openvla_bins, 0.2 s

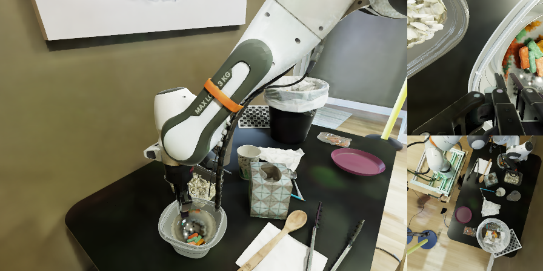R -56 218 636, 7 93 37, 31 33 -89, 11. Camera 553, -3 -89 -46

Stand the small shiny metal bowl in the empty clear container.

128 121 124 128 128 128 32
